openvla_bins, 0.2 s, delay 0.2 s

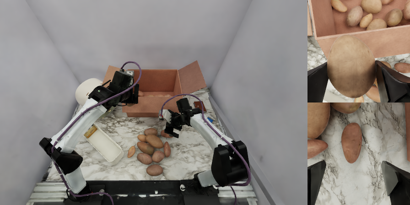R 109 158 803, -54 36 76, 20 -82 53, 92. L -133 -28 716, 13 -20 97, 99 9 -12, 71. Camera 851, 0 -62 -78

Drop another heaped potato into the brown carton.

128 128 128 128 128 128 255 128 128 128 128 128 128 82
